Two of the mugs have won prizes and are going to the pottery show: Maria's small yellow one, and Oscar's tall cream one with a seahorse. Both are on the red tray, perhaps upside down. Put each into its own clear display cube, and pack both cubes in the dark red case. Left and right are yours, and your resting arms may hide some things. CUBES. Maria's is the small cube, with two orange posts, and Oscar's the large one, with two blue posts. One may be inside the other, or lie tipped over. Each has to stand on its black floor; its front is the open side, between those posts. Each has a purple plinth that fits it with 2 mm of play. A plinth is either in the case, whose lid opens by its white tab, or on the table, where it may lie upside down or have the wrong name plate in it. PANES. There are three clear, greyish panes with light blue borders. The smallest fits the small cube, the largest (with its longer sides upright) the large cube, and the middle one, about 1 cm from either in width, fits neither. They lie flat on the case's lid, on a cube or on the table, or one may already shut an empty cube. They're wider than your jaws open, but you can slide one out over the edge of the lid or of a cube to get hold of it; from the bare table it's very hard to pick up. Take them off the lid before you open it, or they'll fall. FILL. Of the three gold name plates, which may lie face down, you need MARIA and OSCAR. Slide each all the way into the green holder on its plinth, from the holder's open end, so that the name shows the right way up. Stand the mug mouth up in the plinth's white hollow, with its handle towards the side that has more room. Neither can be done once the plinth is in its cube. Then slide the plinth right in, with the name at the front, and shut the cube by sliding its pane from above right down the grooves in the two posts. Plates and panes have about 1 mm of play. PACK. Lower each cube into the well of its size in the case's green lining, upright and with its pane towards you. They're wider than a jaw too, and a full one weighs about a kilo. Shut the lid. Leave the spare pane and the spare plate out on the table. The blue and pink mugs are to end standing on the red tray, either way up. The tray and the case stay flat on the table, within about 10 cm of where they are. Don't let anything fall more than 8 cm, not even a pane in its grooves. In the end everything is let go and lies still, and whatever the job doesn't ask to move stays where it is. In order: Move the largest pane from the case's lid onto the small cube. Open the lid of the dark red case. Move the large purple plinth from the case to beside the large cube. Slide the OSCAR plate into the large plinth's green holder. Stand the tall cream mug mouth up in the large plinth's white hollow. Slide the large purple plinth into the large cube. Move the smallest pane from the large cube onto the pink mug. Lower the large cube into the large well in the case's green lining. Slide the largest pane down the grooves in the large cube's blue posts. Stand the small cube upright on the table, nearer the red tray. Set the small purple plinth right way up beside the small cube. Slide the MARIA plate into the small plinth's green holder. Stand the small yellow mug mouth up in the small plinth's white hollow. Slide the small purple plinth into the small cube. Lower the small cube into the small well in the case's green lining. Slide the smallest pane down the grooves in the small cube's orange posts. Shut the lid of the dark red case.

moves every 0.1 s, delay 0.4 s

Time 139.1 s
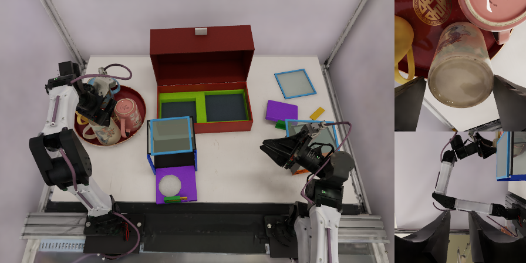C561 R546673337421495561491600498025 L407712387517593534586503450085

L500517498495499500500
L499515498496499500500
L499513498496499500500
L499513498496499500500
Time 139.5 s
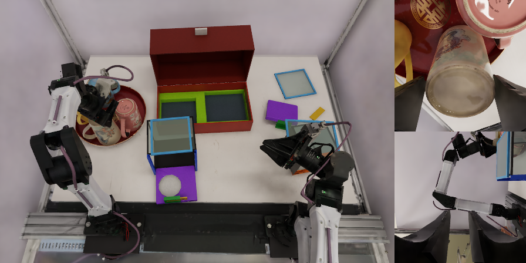C561 R546673337421495561491600498025 L408715387517593533586502449085

L499513497496499500500
L499512497496499500500
L499508498
L499503499
hold
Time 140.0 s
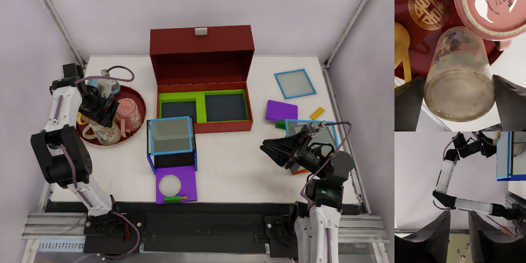C561 R546673337421495561491600498025 L408716388517593532586502449085

hold
L499499500501500501460
L500499500501500500460
L500499500501500500460
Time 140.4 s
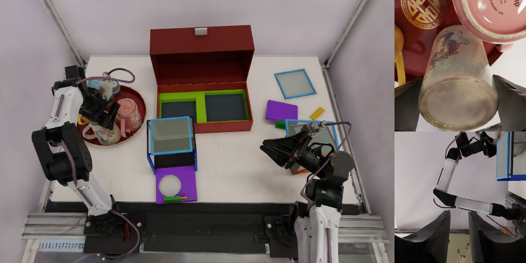C561 R546673337421495561491600498026 L408719387518594529587499450085

L500499500501500500460
L500499500501500500460
hold
hold
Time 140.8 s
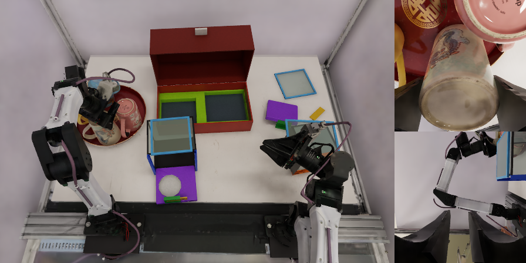C561 R546673337421495561491600498026 L408719387517594529587500450081

hold
hold
hold
hold
R498502507500502500520 L501488498
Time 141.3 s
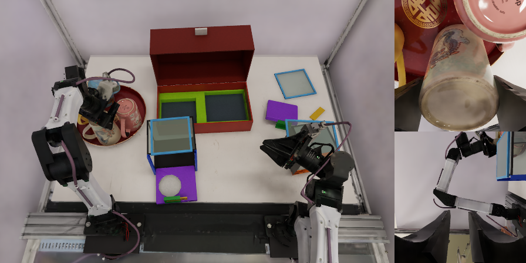C561 R546673337421495561491600498026 L408719387517594530587500450081

R495503515499505500520 L501478495499500500490
R487499522502506500515 L502467493
R483496529503507500500 L503456491
R477493532504507500500 L502448493499501500490
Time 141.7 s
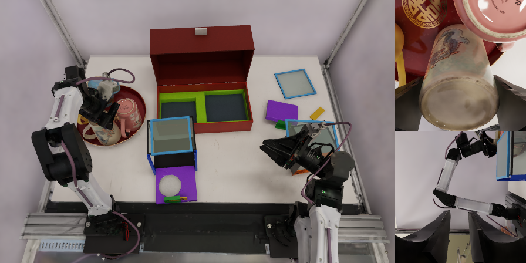C561 R546673337421495561491600498031 L408719387517594530587500450081

R474490535506507500500 L502446494498501499490
R476489530506506500500 L502443495
R480489526506506500500 L502444495
R488489519505505501500 L504446495
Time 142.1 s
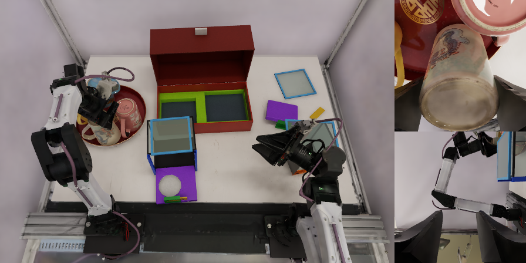C561 R539674341420495559491600496045 L409714385518595527587498450081

R492489513503503502500 L505448494498501497490
R496488507504502502500 L515442498504500492490
R498489505504502502500 L525436502509498487490
R500491503503502502500 L544430503519496478490
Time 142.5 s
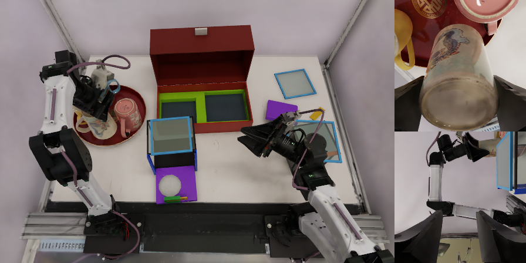C561 R531675348419498559493600493045 L408701385517594528587499450081

R500492502503501501500 L559426505527495470490
R500493502503501501500 L570428502529494465490
R500493502 L576422499530494462490
R500494502 L579423496527496459490
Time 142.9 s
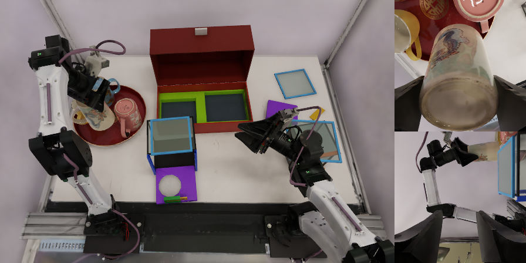C561 R529674350420497560492600495045 L410687387520592532588498452081

R500496501 L580428496522499457490
R500497500 L581439492514503455490
L581445488508507454490
L581449483503511454490
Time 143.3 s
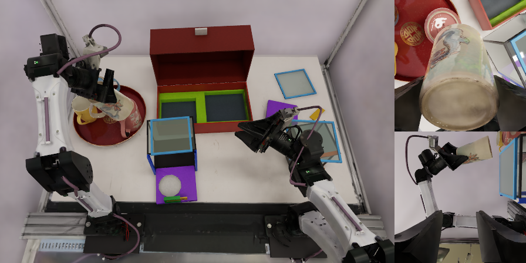C561 R529673350421496561492600496045 L426674385538577550590482459081

L580450478500514454490
L577449474499517456490
L574449472499518457490
L566449472500517460490
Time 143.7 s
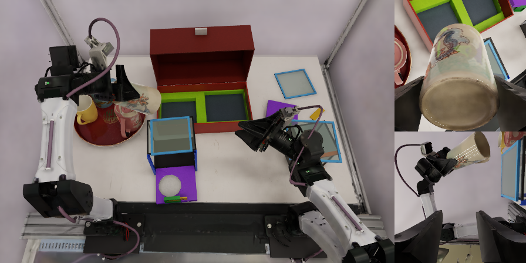C561 R529672351421495561491600498045 L448667381561557556579452462081

L558449472501516462490
L551450477501512464490
L547452482501509466490
L541453483502508469490
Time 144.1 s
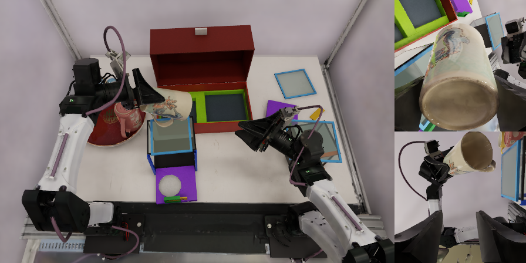C561 R529672351421495561491600498045 L472667373584534543549419468081

L537454484502507471490
L529461489502505476490
L523470493500504481490
L513471499502501486490
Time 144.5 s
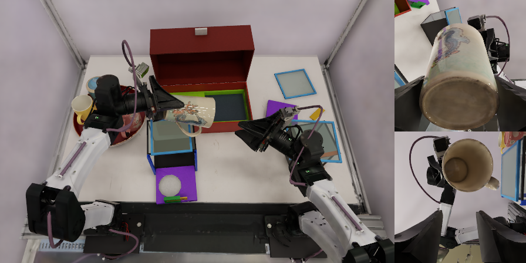C561 R529672351421495561491600498045 L486668367593517533525406477081

L506468503506498489490
L501466505509497490490
L500467505510496492490
L500470505510497492490
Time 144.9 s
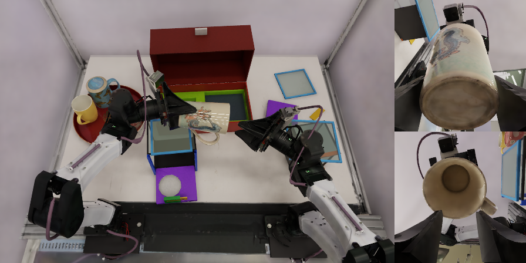C561 R529672351421494561491600498045 L496668361597504523507401487081

L500472505510497493490
L500473504509497494490
L500477504508498495490
L500481503507498496490
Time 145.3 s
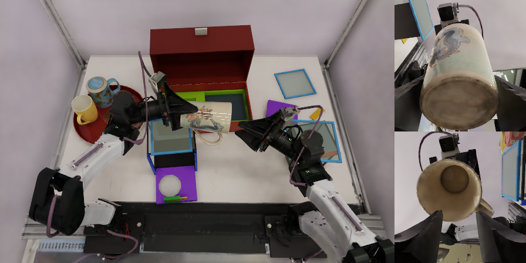C561 R529672351421494561491600498045 L497667362597501524504401488081

L501484502506499497490
L501487501505499498490
L501493501
hold
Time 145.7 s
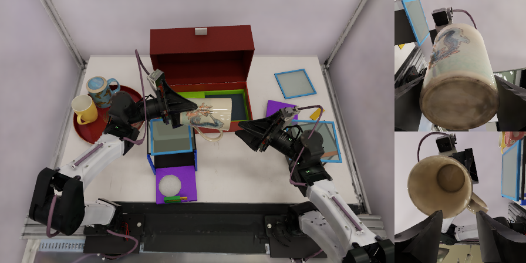C561 R529672351421494561491600498045 L497664362597497526501401484081

L500503501
L500503501
L500503500
R496499506498499500500 L500503500
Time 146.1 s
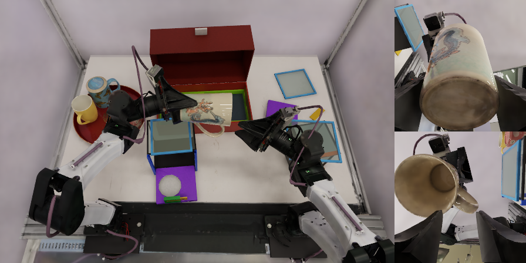C561 R529672351421494561491600498045 L497659363596493526499402479081

R491496511497498500500 L500503500
R488494515 L500503500
R487494515 L500503500
R488497514 L500503500
R489496512 L500503500
R493494509503502501500
R494495510504503501500
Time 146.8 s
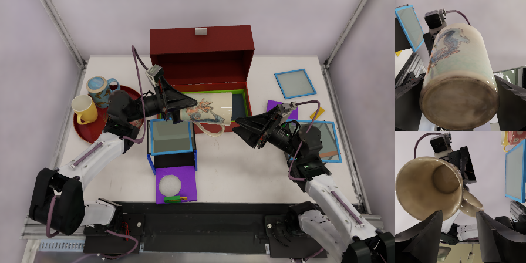C561 R526670353419496559492600495045 L497659363596493526499402479081

R495495509504503501500
R493495509504502501500
R495495508503502501500
R495494507504501501500
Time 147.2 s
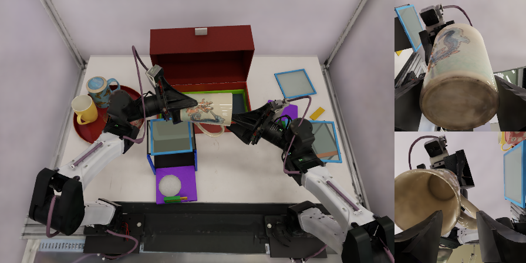C561 R523671356419498558492599492045 L497660363596494527499402479081

R495494507503501501500
R493494507503501501500
R495495506503501501500
R497495505503501501500
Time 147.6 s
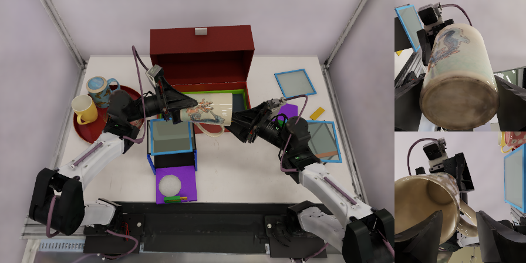C561 R520671357419498559492599492045 L497660363596494527499402479081

R500496504503501501500
R500495504503501501500
R500495503503501501500
R501495503503501501500
